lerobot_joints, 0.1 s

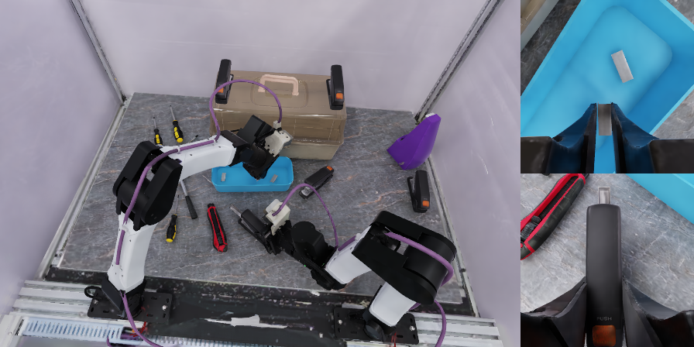R joints 54 97 16 62 3 0, 219 -8 49, 58 75 -32, 79 -61 0, 29. L joints -35 122 91 -24 6 10, 409 1 52, 38 -41 -83, -73 -68 0, 11. Camera -127 -19 854, 55 3 -83, 7 -100 1
{"right_j1.pos": 54.0, "right_j2.pos": 97.3, "right_j3.pos": 16.0, "right_j4.pos": 62.4, "right_j5.pos": 2.5, "right_j6.pos": 0.0, "right_grip.pos": 32, "left_j1.pos": -35.2, "left_j2.pos": 122.5, "left_j3.pos": 90.5, "left_j4.pos": -24.3, "left_j5.pos": 6.4, "left_j6.pos": 10.5, "left_grip.pos": 13}

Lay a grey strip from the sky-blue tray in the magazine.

{"right_j1.pos": 54.0, "right_j2.pos": 97.3, "right_j3.pos": 16.0, "right_j4.pos": 62.4, "right_j5.pos": 2.5, "right_j6.pos": 0.0, "right_grip.pos": 0, "left_j1.pos": -35.0, "left_j2.pos": 119.4, "left_j3.pos": 90.6, "left_j4.pos": -27.7, "left_j5.pos": 6.2, "left_j6.pos": 10.3, "left_grip.pos": 0}
